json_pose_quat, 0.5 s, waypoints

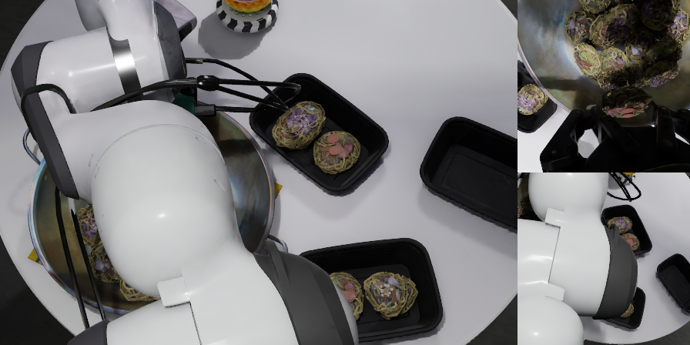R 728 -206 111, -2 -5 -100, 50 87 -5, 64. Camera 141 -13 1105, 40 -25 -88, -53 -85 0
{"arm": {"position": [0.728, -0.206, 0.111], "rotation": [0.005, -0.257, -0.966, 0.025], "gripper": 0.064}}

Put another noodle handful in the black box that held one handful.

{"arm": {"position": [0.651, -0.209, 0.180], "rotation": [-0.029, -0.258, -0.965, 0.018], "gripper": 0.024}}
